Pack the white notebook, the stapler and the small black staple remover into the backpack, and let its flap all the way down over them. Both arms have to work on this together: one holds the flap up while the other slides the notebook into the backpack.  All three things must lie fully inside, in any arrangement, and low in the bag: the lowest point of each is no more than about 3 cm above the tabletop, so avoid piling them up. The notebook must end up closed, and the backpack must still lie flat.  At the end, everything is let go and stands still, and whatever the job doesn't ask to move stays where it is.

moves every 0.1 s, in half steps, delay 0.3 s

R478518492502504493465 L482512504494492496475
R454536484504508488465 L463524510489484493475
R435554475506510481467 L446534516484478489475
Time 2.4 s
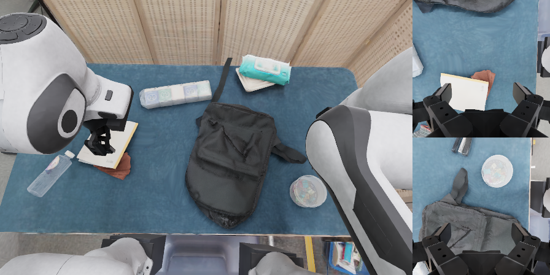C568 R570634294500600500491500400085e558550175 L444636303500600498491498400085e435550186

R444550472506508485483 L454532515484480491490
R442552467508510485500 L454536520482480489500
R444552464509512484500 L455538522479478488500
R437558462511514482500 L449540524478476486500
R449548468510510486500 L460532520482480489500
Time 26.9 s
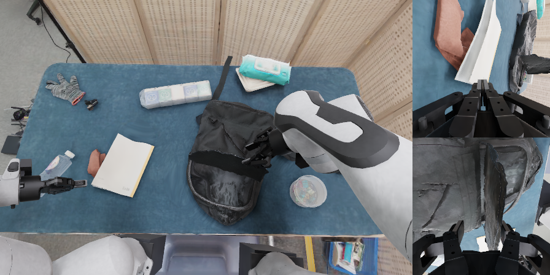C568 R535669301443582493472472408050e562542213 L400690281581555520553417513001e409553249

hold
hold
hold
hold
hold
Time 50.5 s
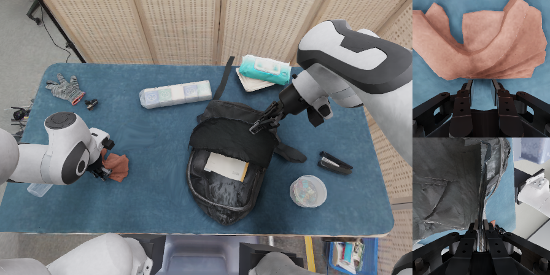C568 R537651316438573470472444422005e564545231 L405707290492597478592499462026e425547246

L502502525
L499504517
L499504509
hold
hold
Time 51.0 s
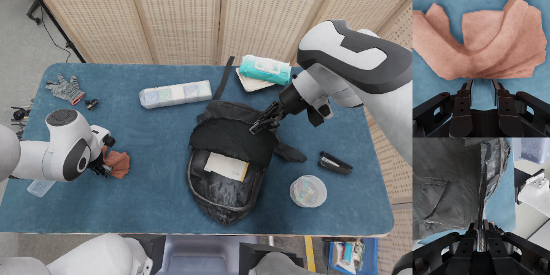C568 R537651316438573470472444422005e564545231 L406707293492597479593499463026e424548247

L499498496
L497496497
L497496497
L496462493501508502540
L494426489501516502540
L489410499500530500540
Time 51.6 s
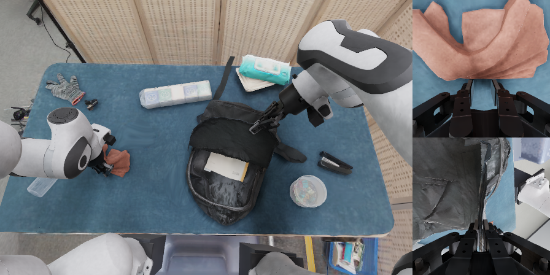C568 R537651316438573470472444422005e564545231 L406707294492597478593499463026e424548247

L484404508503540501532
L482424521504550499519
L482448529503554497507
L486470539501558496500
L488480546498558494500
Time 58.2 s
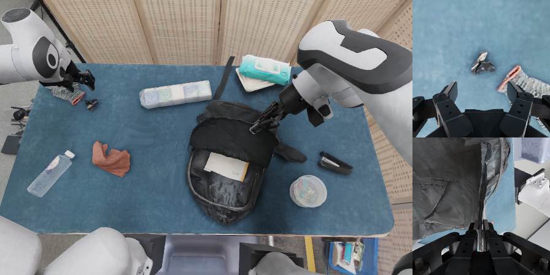C568 R537651316438573470472444422005e564545231 L381688372500600500401500488070e403568270

L506500494502440499500
L506498494504440499500
L504494494504440499500
L504492494504440499500
L504492492504440501500
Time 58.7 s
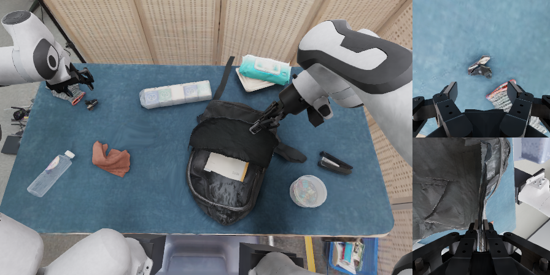C568 R537651316438573470472444422005e564545231 L380690370499600498411498455070e404569271

L504490492504440501500
L504490492504440501500
L505488490504440501500
L505488490504440501500
L504488488506440500500
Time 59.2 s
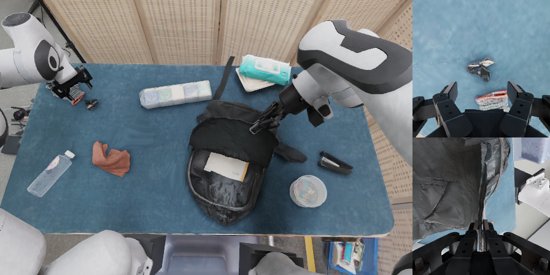C568 R537651316438573470472444422005e564545231 L379692370500600498431498428070e406569272

L504488488506440500500
L506490485506438500500
L505490484504438501500
L507490483504438501500
L507488483504440501500
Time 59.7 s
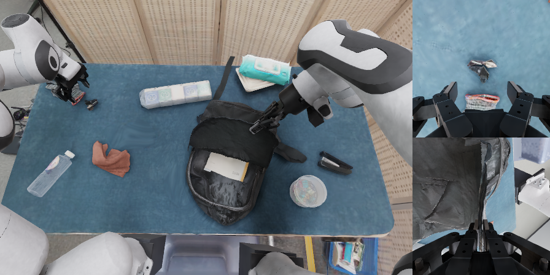C568 R537651316438573470472444422005e564545231 L378692369500600498460498409070e408569273

L507488483504440501500
L507488483507440502500
L504488482507438502500
L506488481506438500500
L506486481506438500500
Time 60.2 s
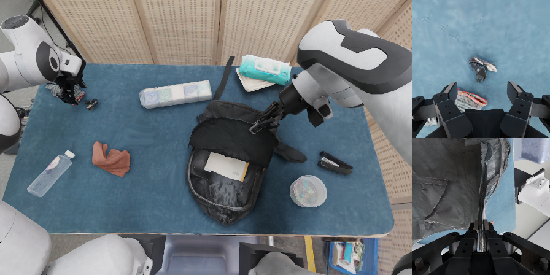C568 R537651316438573470472444422005e564545231 L377693368500600497493497400070e409568273

L504486482504440501500
L505486484504440501500
L505486484506438500500
L505486484506438500500
L505486484507438502500
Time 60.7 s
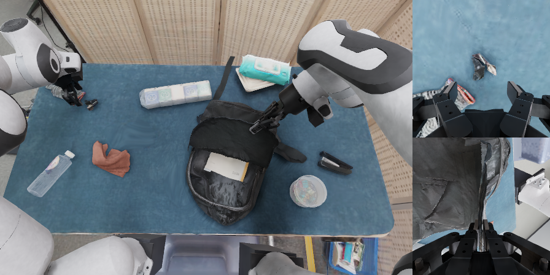C568 R537651316438573470472444422005e564545231 L377694367500600497528497404070e411568274

L505486484507454502500
L508484487506470500500
L509484489506482500500
L509482489506488500500
L509482489506490500500
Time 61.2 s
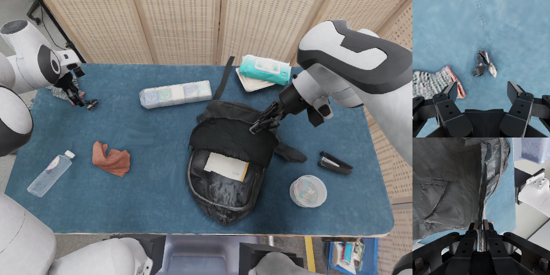C568 R537651316438573470472444422005e564545231 L376694366500600497556497417070e413568274

L509482489506490500500
L509486489504492501500
L507490489
L506496492
L501502497
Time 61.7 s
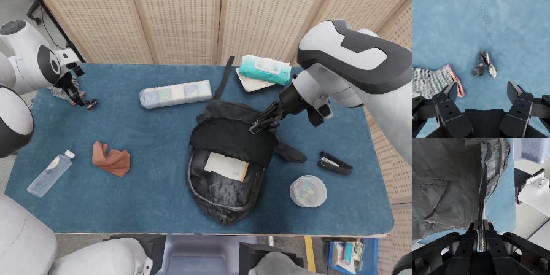C568 R537651316438573470472444422005e564545231 L376693366500600499560499420070e414566274

L498506501
L497506503
L497506505
L498504507
L498504507
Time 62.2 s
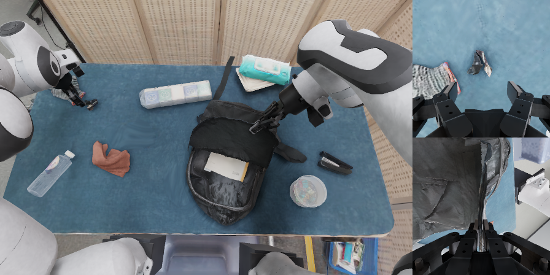C568 R537651316438573470472444422005e564545231 L377692364499600499561500421070e416564272

L498504507
L498504507
L498504507
L498504507
L498504507
L498502507
L499500504
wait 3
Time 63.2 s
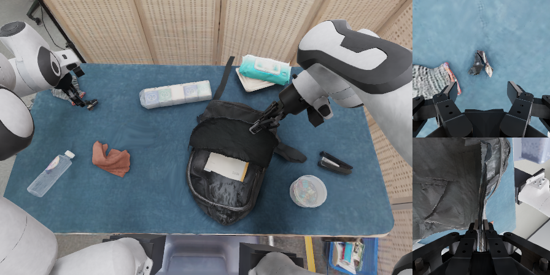C568 R537651316438573470472444422005e564545231 L377692364499600499561500421070e416565273

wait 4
L505516503
L513534506499498498500
L516550509
L515556514
L510546516
L504540513
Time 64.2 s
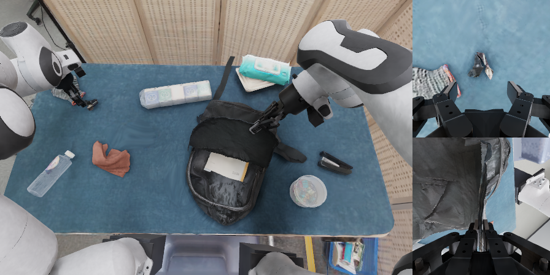C568 R537651316438573470472444422005e564545231 L378694365500600499561499421070e415566273

L502532512503494501500
L501528510503494501500
L501518508
L501518508
L501516508
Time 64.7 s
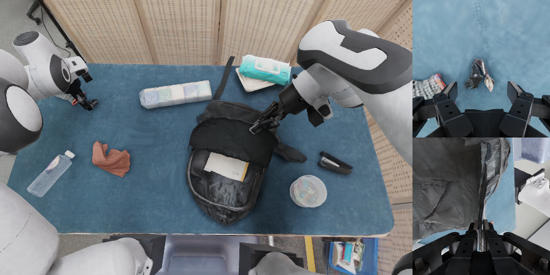C568 R537651316438573470472444422005e564545231 L380702365501600498561498421070e414570277

L501518508
L501522508
L501522508
L501516508
L501510508
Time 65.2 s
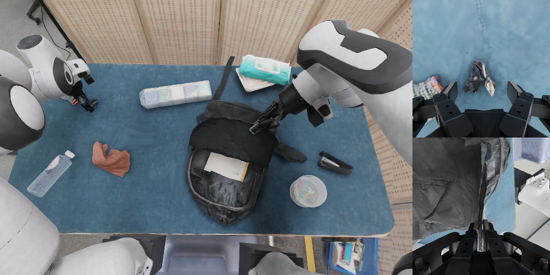C568 R537651316438573470472444422005e564545231 L380705365501600499561498421070e414571278

L499504509
L499502509
L500502506
hold
hold
